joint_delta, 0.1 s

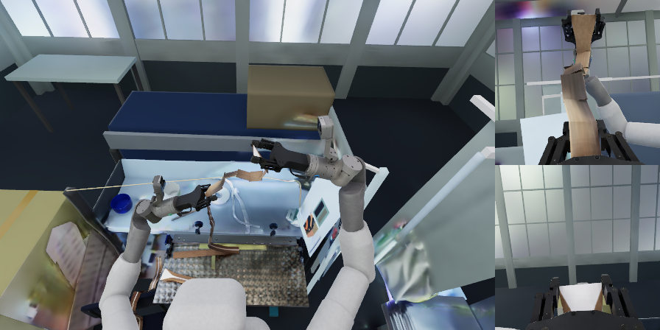R joints 86 39 -27 -80 89 49 46, 385 -82 727, 0 96 27, 100 0 0, 51. L joints -44 34 16 -101 -77 27 -48, 400 43 530, 0 -89 45, -100 0 1, 30. Camera -57 -58 1140, 69 -1 -72, 1 -100 2

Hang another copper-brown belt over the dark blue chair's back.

R494552509522486510568458 L401516473522450590534470
